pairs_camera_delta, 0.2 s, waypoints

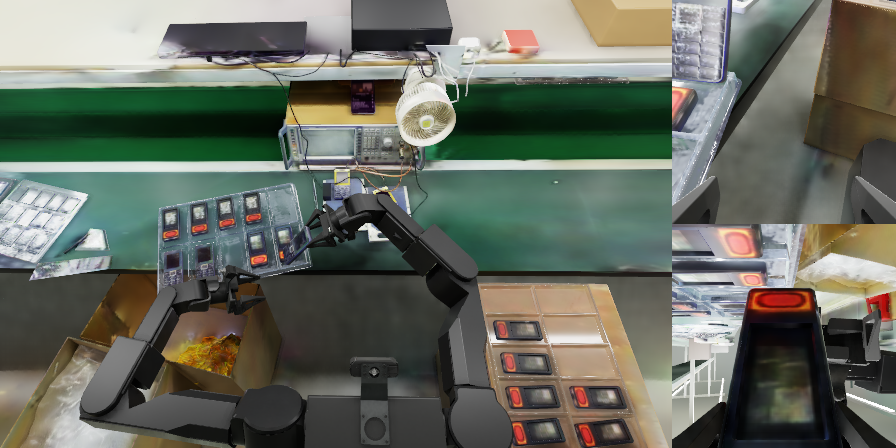R -77 36 1142, -84 46 29, 24 80 -55, 53. L -215 179 1141, 90 -4 43, 32 74 -59, 67. Camera 1860, -3 -56 -83

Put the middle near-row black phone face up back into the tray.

R: position x=+1 y=+1 z=+0 rotation rx=-0.1 ry=+0.4 rz=-0.1 grip=-11 | L: position x=+11 y=-45 z=+4 rotation rx=+3.5 ry=+5.0 rz=-2.3 grip=+1
